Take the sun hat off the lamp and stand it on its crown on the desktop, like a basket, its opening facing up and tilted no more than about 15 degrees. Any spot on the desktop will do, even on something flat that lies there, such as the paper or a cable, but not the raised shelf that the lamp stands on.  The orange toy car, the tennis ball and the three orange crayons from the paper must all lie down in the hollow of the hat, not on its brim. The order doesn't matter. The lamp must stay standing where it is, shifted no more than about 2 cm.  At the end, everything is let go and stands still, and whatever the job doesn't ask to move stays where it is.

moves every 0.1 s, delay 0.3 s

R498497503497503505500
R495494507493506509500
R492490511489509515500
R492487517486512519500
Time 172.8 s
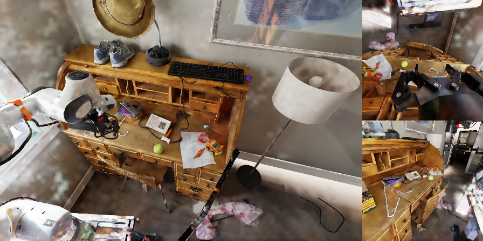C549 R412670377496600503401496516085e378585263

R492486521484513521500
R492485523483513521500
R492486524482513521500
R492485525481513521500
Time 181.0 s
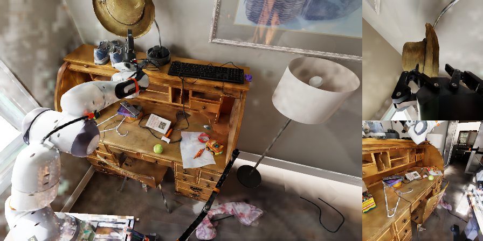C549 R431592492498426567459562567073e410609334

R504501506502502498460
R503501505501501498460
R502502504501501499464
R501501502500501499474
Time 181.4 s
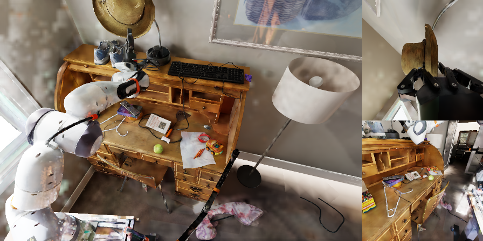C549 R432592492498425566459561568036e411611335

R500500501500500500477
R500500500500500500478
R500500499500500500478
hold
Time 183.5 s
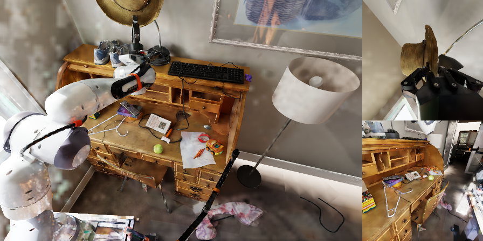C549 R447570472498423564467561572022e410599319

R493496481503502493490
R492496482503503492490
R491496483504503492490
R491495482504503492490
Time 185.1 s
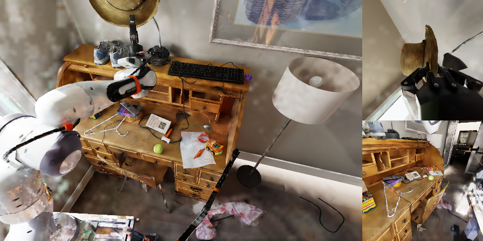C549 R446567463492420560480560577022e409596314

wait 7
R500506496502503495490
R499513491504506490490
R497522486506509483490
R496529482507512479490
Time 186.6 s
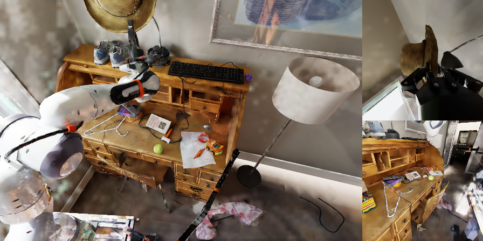C549 R445573458482419556497557582022e411597313

R490540483509515476490
R490541484510515476490
R490543485509515476490
R490543486509515475490
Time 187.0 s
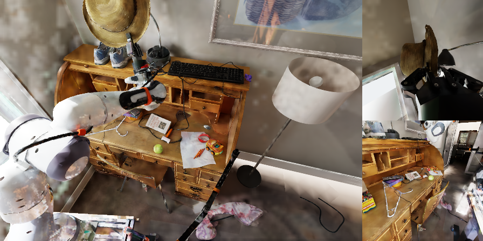C549 R442584452468420551519547586022e415599314

R490544488509515476490
R489544488510514475490
R489544489510514475490
R489544489510514475490
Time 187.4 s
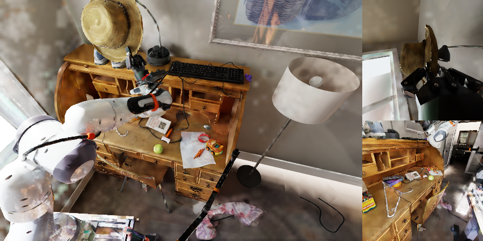C549 R439597447456425549540533585022e419601314

R490544489510514476490
R490544489511514476490
R490544488511513476490
R490544488511513475490
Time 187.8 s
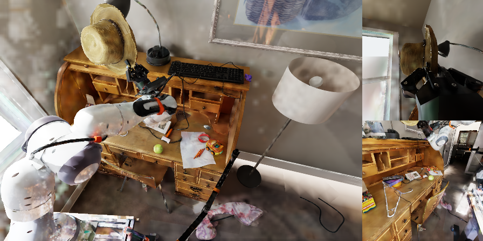C549 R437611443444433549556513582022e422603315

R491545489511513475490
R491544489511513475490
R491544489512512475490
R491545488512512475490
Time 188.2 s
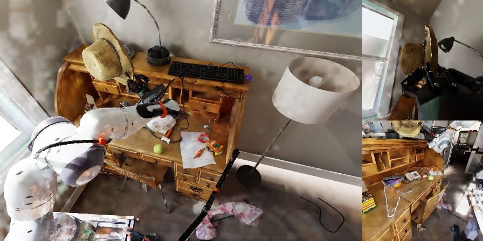C549 R434625439435443550566491575022e423605315

R492545488512512475490
R493545489512512475490
R494546490512512474490
R495547492511512474490
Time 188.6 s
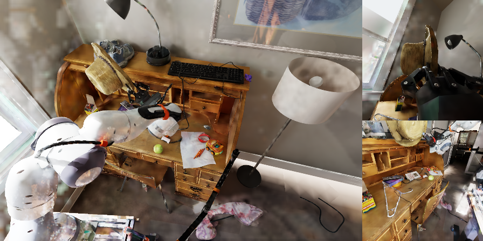C549 R432638434428455552568467566022e424605315

R495548493511512473490
R495549493511512473490
R496549493511512473490
R496549492510511473490
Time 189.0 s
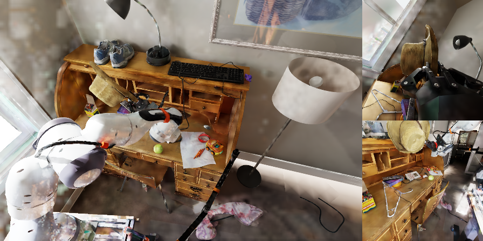C549 R431652429423467555563445555022e425606315

R496548492510511472490
R496548491511511472490
R497547490511511471490
R497546489511510471490
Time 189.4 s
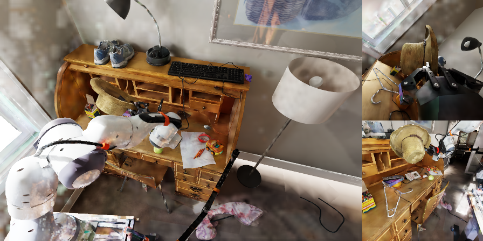C549 R430669425422481559550423541022e425606315

R497546488510510471490
R498545487510510470490
R497531491507507477490
R498530490507507477490
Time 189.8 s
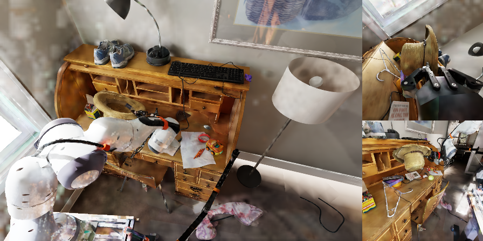C549 R430682422424492564534411530022e425605315

R499533489508507476490
R499526492506506480490
R499530490507506478490e486491503
R500534489508506476490e486492504
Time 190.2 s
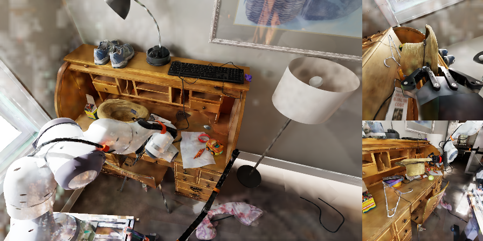C549 R430693419427501569517404520022e424605314

R500526492506506480490
R501526494506506482490
R502524497505506484490
R504525498505507484490
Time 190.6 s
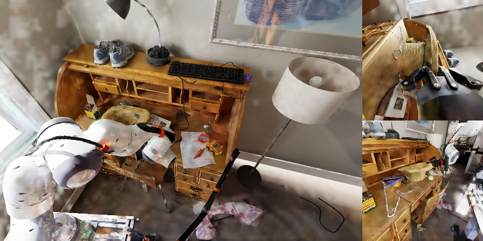C549 R429705415431510571499401513022e423605315

R504523499505506486490
R504521501504505490490
R504519503503505492490
R505517505502504494490
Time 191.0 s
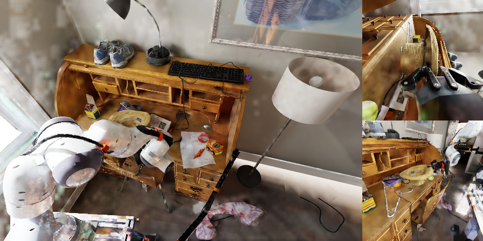C549 R429711412434514573489401509022e423605316

R505516506502504495490
R505514506501504495490
R506513507501504495490
R506513507501504495490
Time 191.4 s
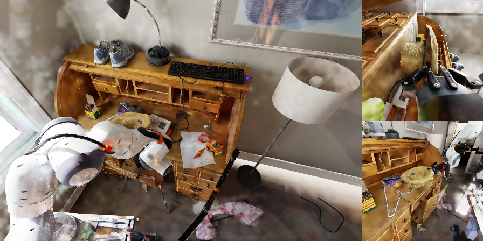C549 R429715411435515574486401508022e424606316

R506511508502503495490
R507508508502503496490
R507506508501503496490
R508504508501503496490
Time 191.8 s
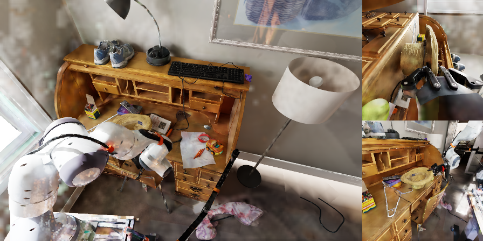C549 R428718411435516575485401508022e425607317

R508503508501503496490
R507503508501503496490
R506503507501503496490
R503502505501502497490
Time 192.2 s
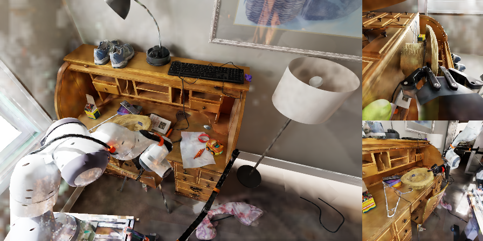C549 R429719411436516575485401508022e426608318

R501501502
hold
hold
hold
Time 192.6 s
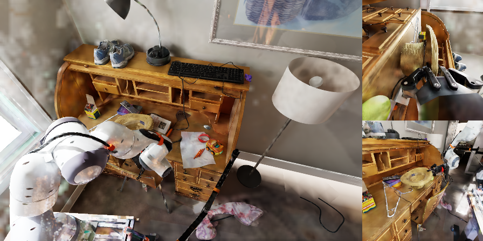C549 R430720413438517577482402507022e425608318

hold
hold
hold
R502507497495500500540
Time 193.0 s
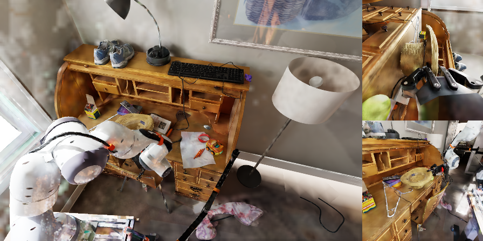C549 R430720413438517577481402507022e425608319

R504514494491501499540
R505519492488501499540
R504521490486501499540
R502520489486500499540
R500518489487499499536
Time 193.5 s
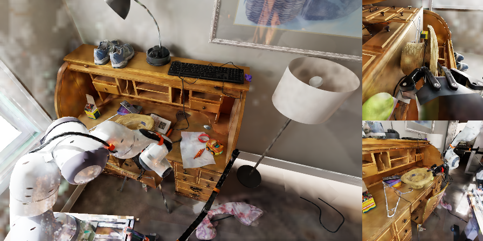C549 R432723413440521577480403511040e425608319

R498513490489499500528
R498509490491498500519
R500505488493498500510
R502503484494498500500
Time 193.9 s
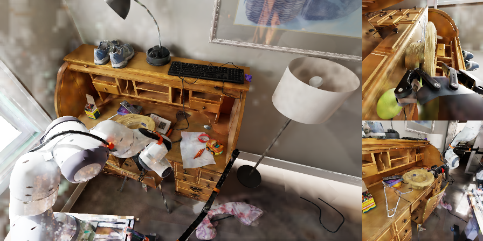C549 R434728412442529576479404521074e424608320

R511501474495498500500
R518500465495498501500
R524498458496498501500
R527495455497498502500
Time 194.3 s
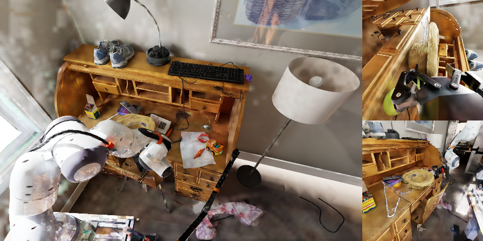C549 R436730409443533575478406524084e425608319

R522493461498498502500
R527490470495497500500
R531487478493496497500
R534485484491496495500
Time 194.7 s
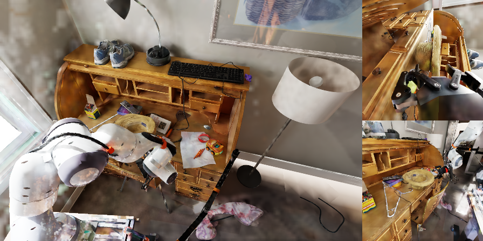C549 R444731399444535575477406527084e426608317

R539483490488496493500
R542484493485496490500
R542486497484496489500
R543488499483497488500
